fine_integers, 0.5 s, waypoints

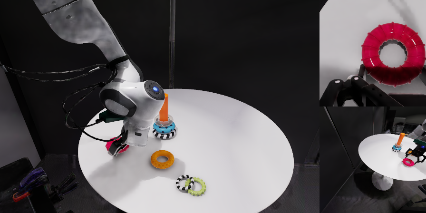R 479 51 15, -10 50 -86, 99 14 -3, 84. Camera 175 -494 537, 60 64 -48, 72 -69 -2
47896,5142,1466,-17706,-20182,-4445,8351

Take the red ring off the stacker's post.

48168,4946,817,-17641,-20581,-4753,6334
